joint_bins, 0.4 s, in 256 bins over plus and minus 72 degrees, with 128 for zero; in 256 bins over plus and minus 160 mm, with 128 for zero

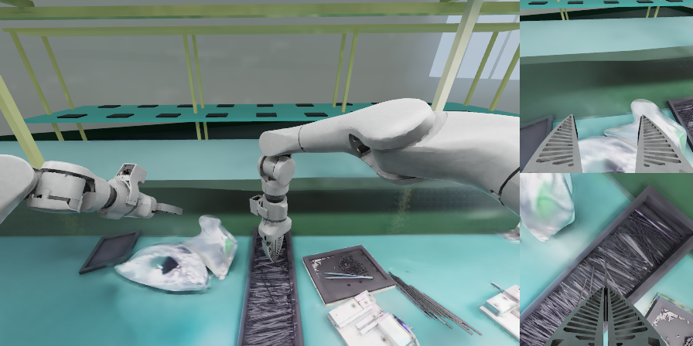R joints 49 0 -124 -51 127 -71 -6, 535 -22 75, 0 0 -100, 65 -76 0, 2. L joints 38 56 -10 -117 -100 74 41, 605 339 224, 71 -10 -69, -14 -99 0, 109. Base. Camera 37 24 643, 89 -1 -45, -2 -100 -1

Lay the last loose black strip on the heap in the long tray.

120 137 126 140 122 130 135 1 128 128 128 128 128 128 128 231 128 128 128
